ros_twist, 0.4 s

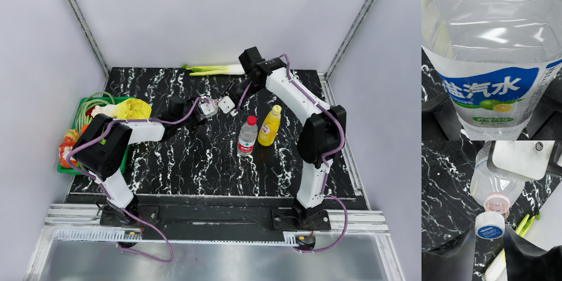R 385 -28 212, 2 68 -73, 47 64 61, 29. L 398 79 103, 67 -57 -48, -74 -46 -49, 56. Camera -198 8 884, 52 1 -85, 2 -100 0

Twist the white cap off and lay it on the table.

right_twist: {linear: {x: 0.001, y: 0.000, z: 0.000}, angular: {x: 0.00, y: 0.00, z: 0.00}}
right_gripper: {position: 0.000}
left_twist: {linear: {x: -0.001, y: -0.001, z: 0.001}, angular: {x: 0.00, y: 0.00, z: 0.00}}
left_gripper: {position: 0.015}
